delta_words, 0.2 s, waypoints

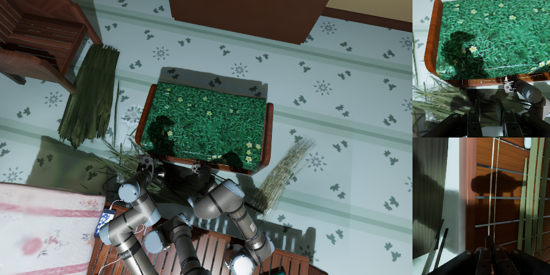R 8 1651 329, 8 89 45, 11 -46 88, 2. L -248 1070 199, 11 88 46, 97 1 -24, 28. Camera 1696, 0 95 31, 100 0 0

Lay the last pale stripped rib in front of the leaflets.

R left 15 down 28 away 22 tipaway 3 close 2 L tipaway 0 open 1
